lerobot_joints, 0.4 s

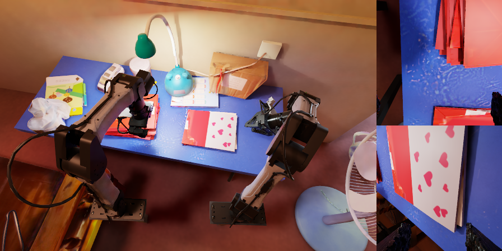R joints -31 115 86 -78 -41 -29, 327 -294 106, 14 68 -72, -10 -71 -69, 49. L joints -17 100 86 -77 1 -103, 300 141 144, -2 0 -100, 100 -7 -2, 94. Camera -86 -49 865, 48 2 -88, 3 -100 -1
{"right_j1.pos": -31.1, "right_j2.pos": 115.0, "right_j3.pos": 85.7, "right_j4.pos": -78.3, "right_j5.pos": -40.9, "right_j6.pos": -29.0, "right_grip.pos": 52, "left_j1.pos": -16.5, "left_j2.pos": 100.0, "left_j3.pos": 86.3, "left_j4.pos": -77.3, "left_j5.pos": 0.6, "left_j6.pos": -103.3, "left_grip.pos": 100}

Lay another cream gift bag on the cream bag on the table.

{"done": true}
